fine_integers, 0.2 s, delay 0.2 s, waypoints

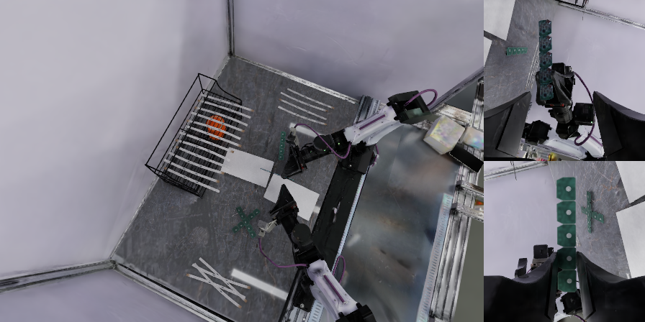R 259 -26 147, 69 64 -33, -30 -17 -94, 23. L 235 54 182, 74 -64 -21, 28 -1 96, 81. Camera 305 291 1142, 12 -28 -95, -91 -42 1
25897,-2585,14668,-17484,8499,-5024,2292,23529,5384,18222,15770,8945,4842,8120

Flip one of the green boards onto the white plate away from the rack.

26320,-1179,17364,-15854,8872,-4764,0,23525,5388,18255,15810,8919,4885,8120
